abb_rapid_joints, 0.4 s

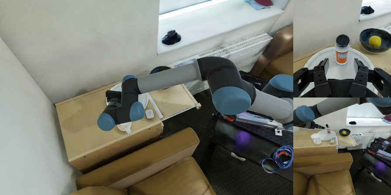R joints -148 -28 49 -90 -146 112, 704 361 176, 28 -81 -52, -94 -35 3, 51. Camera 306 805 1042, 27 -47 -84, -87 -49 0
MoveAbsJ [-147.6,-28.2,48.6,-89.8,-146.5,112.0], vmax, fine, tool0;
g_MoveTo 50.8;

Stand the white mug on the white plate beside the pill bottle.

MoveAbsJ [-150.8,-32.7,41.5,-93.3,-108.3,96.5], vmax, fine, tool0;
g_MoveTo 50.9;
